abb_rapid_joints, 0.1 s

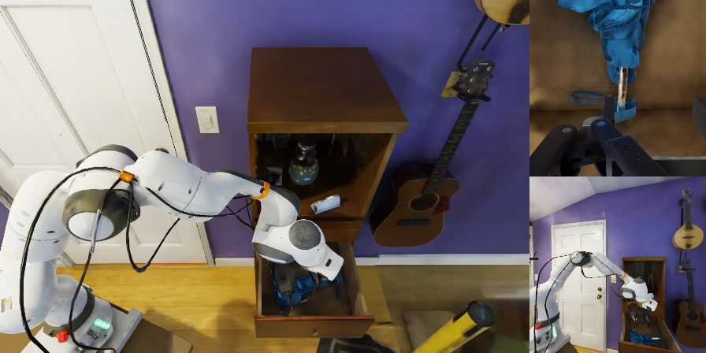R joints -45 35 -15 -100 36 144 -25, 599 398 -491, 9 30 -95, -54 82 21, 62. Camera 624 -75 401, -26 64 -72, 92 38 0
MoveAbsJ [-45.3,35.4,-15.1,-100.4,35.9,144.3,-25.4], vmax, fine, tool0;
g_MoveTo 61.5;

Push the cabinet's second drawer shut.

MoveAbsJ [-48.1,26.5,-14.3,-110.4,37.4,144.9,-38.4], vmax, fine, tool0;
g_MoveTo 36.2;
